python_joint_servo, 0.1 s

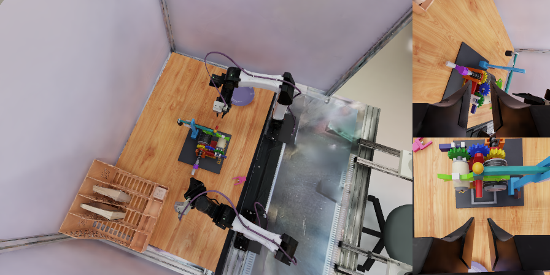R joints 5 97 90 -78 -48 -83, 308 -174 197, 0 74 -67, 100 1 1, 22. L joints -8 59 47 -17 11 -62, 321 195 218, 82 -30 -49, 30 -50 81, 27. Camera 214 303 1349, 10 -28 -95, -94 -34 0
right.servo_j([0.094, 1.687, 1.578, -1.356, -0.841, -1.448])
right.gripper.move(0.022)
left.servo_j([-0.144, 1.035, 0.814, -0.289, 0.187, -1.088])
left.gripper.move(0.027)

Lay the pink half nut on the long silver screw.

left.servo_j([-0.140, 1.032, 0.809, -0.261, 0.223, -1.071])
